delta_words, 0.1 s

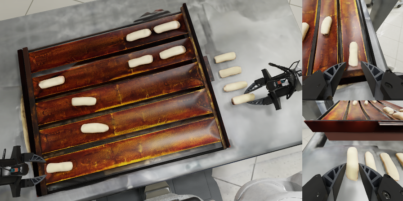R 365 894 235, -69 71 -16, -24 -1 97, 31. L -362 857 -21, 49 87 6, 13 0 -99, 50. Camera 940, 0 97 24, 100 0 0

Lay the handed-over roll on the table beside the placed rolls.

R right 1 down 22 tipaway 0 close 2 L right 1 down 2 tipaway 0 open 1
